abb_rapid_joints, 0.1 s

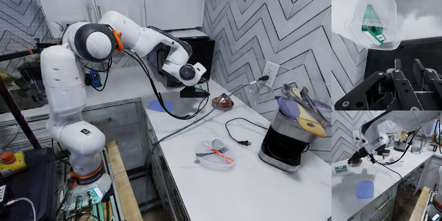R joints 32 9 -19 -118 92 150 -118, 675 222 136, 56 62 -55, -78 62 -10, 24. Camera 109 -551 589, 35 74 -57, 90 -44 -2
MoveAbsJ [32.0,8.8,-18.9,-117.7,92.4,149.6,-117.9], vmax, fine, tool0;
g_MoveTo 24.0;

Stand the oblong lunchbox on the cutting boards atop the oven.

MoveAbsJ [31.2,12.7,-19.0,-114.4,95.8,147.4,-124.4], vmax, fine, tool0;
g_MoveTo 29.0;
